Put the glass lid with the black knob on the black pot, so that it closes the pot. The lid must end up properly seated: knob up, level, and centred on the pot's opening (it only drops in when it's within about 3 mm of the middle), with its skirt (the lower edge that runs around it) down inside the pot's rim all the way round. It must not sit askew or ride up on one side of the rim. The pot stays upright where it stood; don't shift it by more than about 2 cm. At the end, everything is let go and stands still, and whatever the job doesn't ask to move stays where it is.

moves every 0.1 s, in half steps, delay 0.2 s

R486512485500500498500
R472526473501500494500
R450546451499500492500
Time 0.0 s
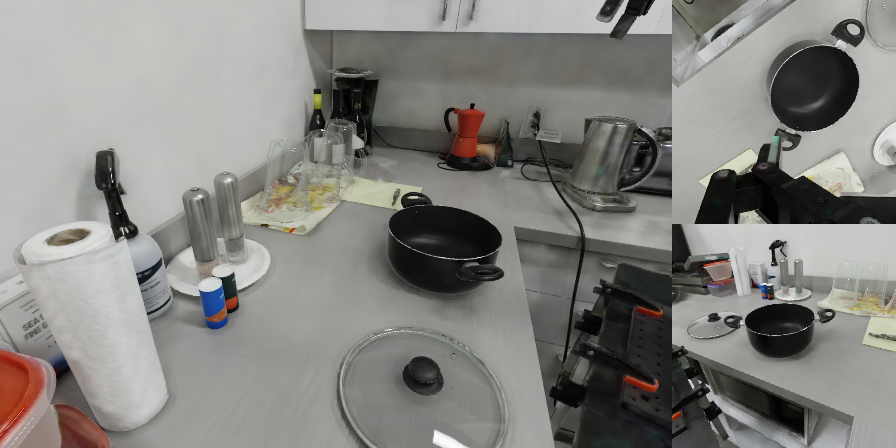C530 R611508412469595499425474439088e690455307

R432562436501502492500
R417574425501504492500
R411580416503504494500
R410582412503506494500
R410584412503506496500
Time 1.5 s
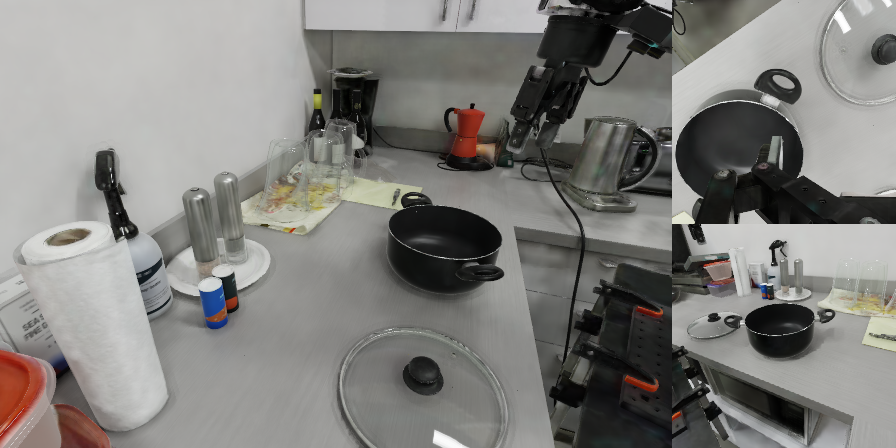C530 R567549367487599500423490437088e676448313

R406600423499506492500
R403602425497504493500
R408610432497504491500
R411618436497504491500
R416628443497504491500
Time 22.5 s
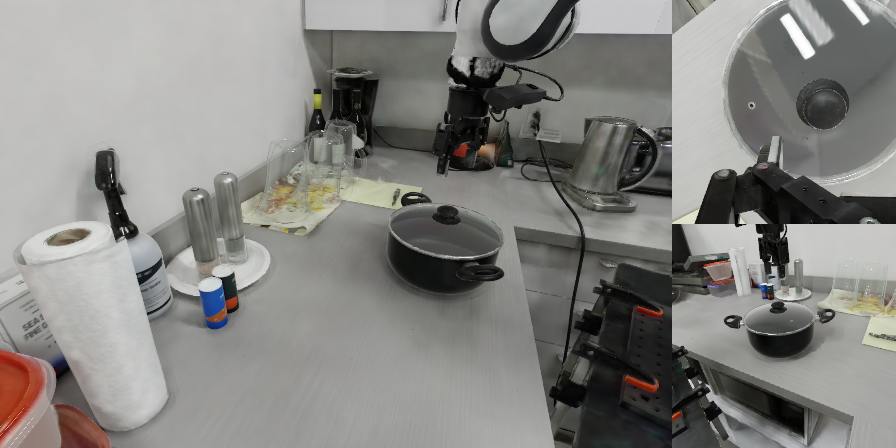C530 R564571419501600500421501438087e639447349

done
